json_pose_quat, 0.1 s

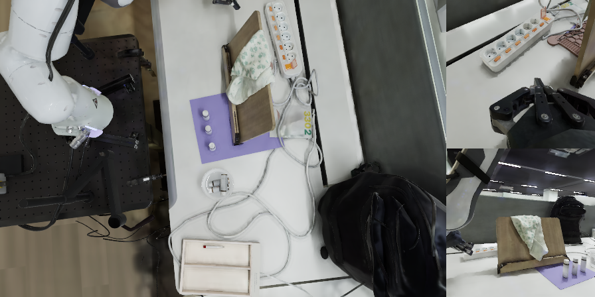R 565 336 93, 56 -49 -67, -66 -75 0, 0. Camera 435 -314 1084, 1 12 -99, 99 -12 0
{"arm": {"position": [0.565, 0.336, 0.093], "rotation": [0.142, 0.855, -0.323, 0.380], "gripper": 0.000}}

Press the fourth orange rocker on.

{"arm": {"position": [0.568, 0.336, 0.092], "rotation": [0.143, 0.855, -0.324, 0.380]}}
